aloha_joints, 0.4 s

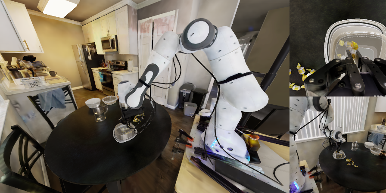R joints 12 32 8 -118 -7 149 47, 550 206 81, 0 0 -100, 37 93 0, 13. Camera 137 582 573, 51 -75 -41, -82 -57 1
[0.211, 0.565, 0.141, -2.054, -0.114, 2.599, 0.820, 0.14]

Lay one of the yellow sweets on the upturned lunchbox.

[0.210, 0.578, 0.142, -2.042, -0.128, 2.603, 0.837, 0.00]
